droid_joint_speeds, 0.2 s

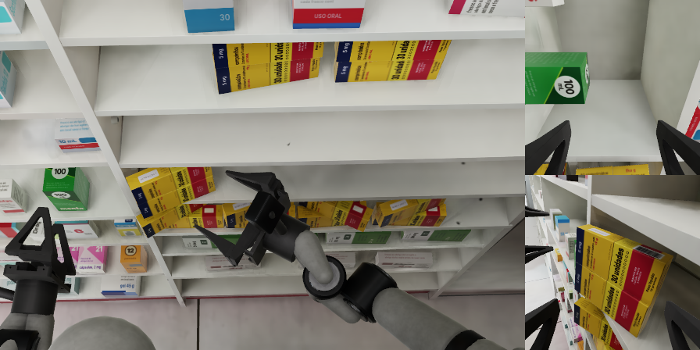R joints 10 16 -42 -76 -9 -31 -13, 357 123 -68, 52 85 -7, 85 -51 12, 87. L joints 40 38 16 -92 112 20 -42, 341 369 -89, 100 -9 1, -1 1 100, 70. Camera 16 70 810, 40 -1 -92, -3 -100 0

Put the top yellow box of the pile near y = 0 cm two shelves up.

[-0.14, -0.49, 0.22, 0.55, -0.13, -0.05, -0.19, 0.02, 0.00, 0.00, 0.00, 0.00, 0.00, 0.00, 0.00, 0.23]
